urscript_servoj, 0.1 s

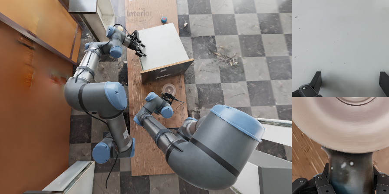R joints -41 -107 -133 -200 -70 -103, 339 -205 108, 36 -12 -93, -50 -86 -8, 57. L joints -88 -138 -71 -68 40 87, 752 -62 221, -5 -77 -64, -99 -5 13, 88. Camera 267 -24 975, 11 -3 -99, -5 -100 2
servoj([-0.7240, -1.8740, -2.3286, -3.4931, -1.2140, -1.7959]) # right
rq_move(89) # right
servoj([-1.5372, -2.4073, -1.2306, -1.1809, 0.7002, 1.5244]) # left
rq_move(0) # left

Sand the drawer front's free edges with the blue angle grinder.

servoj([-0.7497, -1.8323, -2.3238, -3.4732, -1.2657, -1.8305]) # right
rq_move(208) # right
servoj([-1.5379, -2.4090, -1.2328, -1.1845, 0.7039, 1.5255]) # left
rq_move(1) # left
